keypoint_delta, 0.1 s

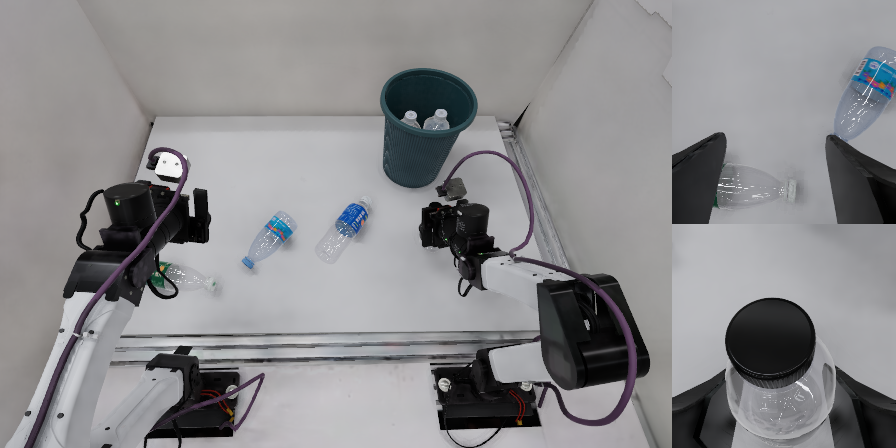R 243 786 475, -21 50 84, 97 0 25, 52. L -281 609 390, 7 51 86, 99 6 -12, 67. Camera 854, 0 86 52, 100 -1 0

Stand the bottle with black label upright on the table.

R493508505534453531455455510 L500500500496500501504501499
